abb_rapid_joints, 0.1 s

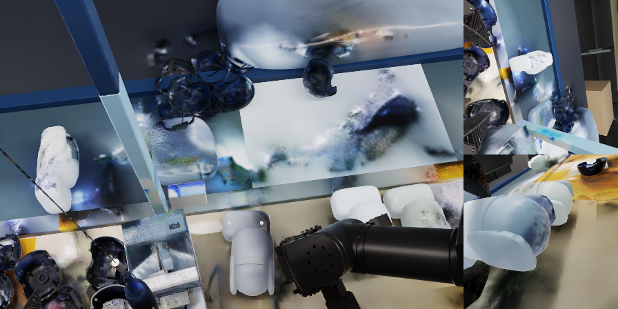R joints -73 -35 114 -90 57 -22 98, 441 -331 66, 35 -74 -57, 1 61 -79, 89. L joints 19 9 28 -154 -14 73 -54, 381 335 233, 79 -21 -57, -26 -96 -1, 92. Camera 195 -4 1014, 43 -6 -90, -14 -99 0
T_ROB_R: MoveAbsJ [-73.3,-34.6,114.0,-89.9,56.8,-22.4,98.0], vmax, fine, tool0;
T_ROB_R: g_MoveTo 88.7;
T_ROB_L: MoveAbsJ [19.3,9.2,28.1,-154.0,-14.2,73.0,-54.3], vmax, fine, tool0;
T_ROB_L: g_MoveTo 92.4;

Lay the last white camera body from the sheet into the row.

T_ROB_R: MoveAbsJ [-73.1,-34.4,114.0,-89.6,56.9,-22.5,98.0], vmax, fine, tool0;
T_ROB_R: g_MoveTo 51.5;
